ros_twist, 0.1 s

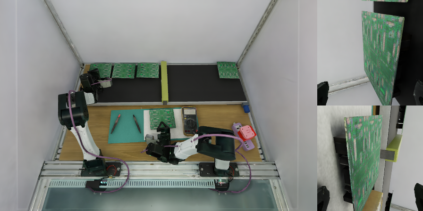R 205 -14 62, 94 8 -34, 33 6 94, 88. L 549 394 106, 94 3 -35, -35 -2 -94, 86. Camera -164 7 950, 51 0 -86, 0 -100 0

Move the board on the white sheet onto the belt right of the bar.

right_twist: {linear: {x: 0.041, y: 0.023, z: -0.006}, angular: {x: 0.10, y: 0.00, z: 0.01}}
right_gripper: {position: 0.089}
left_twist: {linear: {x: 0.001, y: -0.007, z: -0.003}, angular: {x: 0.00, y: 0.00, z: 0.00}}
left_gripper: {position: 0.086}
